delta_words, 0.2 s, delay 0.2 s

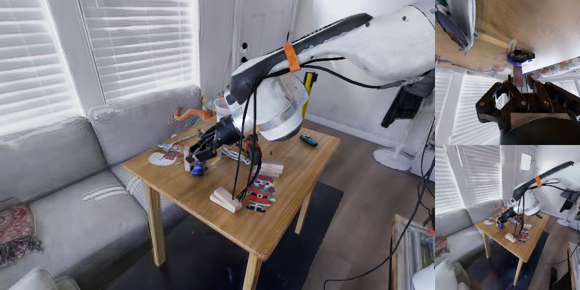R -72 376 551, -79 62 7, -8 0 -100, 46. Camera 433, 0 53 85, 100 -1 0

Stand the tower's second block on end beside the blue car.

R right 42 up 26 near 3 tipright 1
